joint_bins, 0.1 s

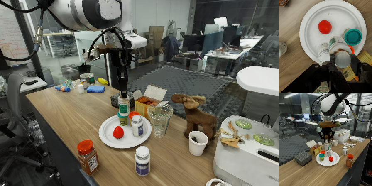R joints -5 18 8 -110 -4 127 44, 614 24 183, 0 -1 -100, 64 77 -1, 27. Camera 304 -346 423, 65 61 -45, 68 -74 -2

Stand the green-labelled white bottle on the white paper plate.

128 131 127 125 127 134 128 1
